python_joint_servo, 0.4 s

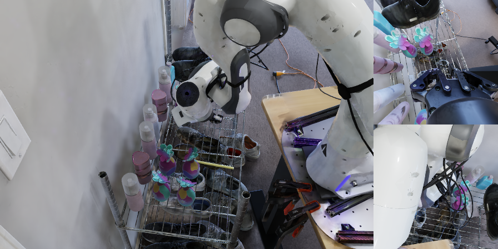R joints -15 45 -23 -131 -69 164 -23, 306 -333 -97, -25 -45 -86, -88 48 1, 30. Camera 448 477 856, -5 -64 -77, -100 8 -1
arm.servo_j([-0.259, 0.790, -0.396, -2.279, -1.213, 2.864, -0.402])
arm.gripper.move(0.030)

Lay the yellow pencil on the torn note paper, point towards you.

arm.servo_j([-0.573, 0.648, -0.101, -2.380, -0.650, 2.829, -0.466])
arm.gripper.move(0.029)
